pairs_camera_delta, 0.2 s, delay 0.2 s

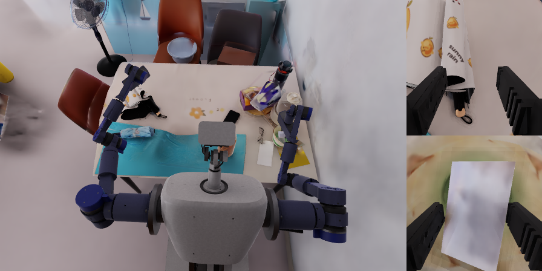R 497 -14 1362, 20 41 89, 30 84 -45, 46. L -382 -318 1358, -8 0 100, 77 -63 7, 36. Camera 1286, 0 -48 -88

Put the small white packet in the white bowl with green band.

R: position x=+2 y=+11 z=+18 rotation rx=-0.2 ry=+0.2 rz=+0.3 grip=-5 | L: position x=+0 y=+0 z=+0 grip=-1
